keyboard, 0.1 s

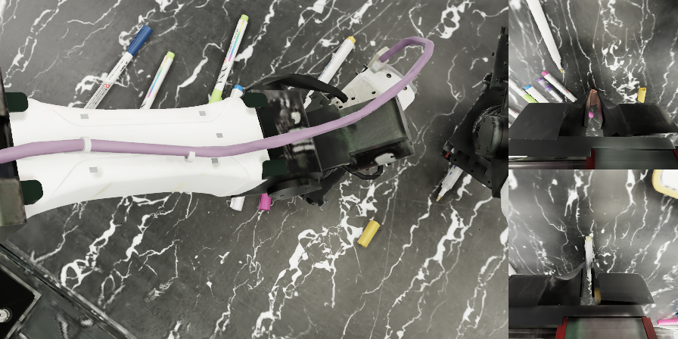R 234 739 163, 19 94 29, 82 1 -57, 11. L 55 744 149, 26 93 27, 72 0 -69, 11. Camera 760, -2 98 19, 100 2 0

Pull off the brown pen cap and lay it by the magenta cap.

R> x11 L> x11
